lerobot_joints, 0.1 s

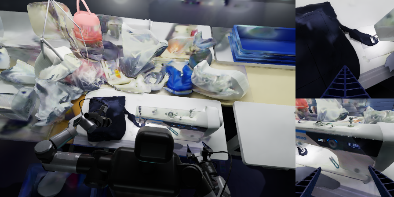R joints 65 -45 -13 -137 5 -16 -46, 243 -314 217, 93 27 -27, 28 -96 -1, 103. L joints -2 88 -13 -122 77 39 68, 375 289 163, 49 -34 -81, -28 -93 22, 0. Camera -154 -4 1401, 52 3 -86, 9 -100 2
{"right_j1.pos": 65.1, "right_j2.pos": -45.1, "right_j3.pos": -12.5, "right_j4.pos": -137.4, "right_j5.pos": 4.9, "right_j6.pos": -16.0, "right_j7.pos": -46.5, "right_grip.pos": 100, "left_j1.pos": -1.9, "left_j2.pos": 87.9, "left_j3.pos": -13.1, "left_j4.pos": -121.6, "left_j5.pos": 77.1, "left_j6.pos": 39.3, "left_j7.pos": 68.4, "left_grip.pos": 0}

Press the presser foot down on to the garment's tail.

{"right_j1.pos": 65.1, "right_j2.pos": -45.1, "right_j3.pos": -12.5, "right_j4.pos": -137.4, "right_j5.pos": 4.9, "right_j6.pos": -16.0, "right_j7.pos": -46.5, "right_grip.pos": 100, "left_j1.pos": 5.4, "left_j2.pos": 77.7, "left_j3.pos": -12.1, "left_j4.pos": -130.0, "left_j5.pos": 57.6, "left_j6.pos": 36.7, "left_j7.pos": 52.6, "left_grip.pos": 0}
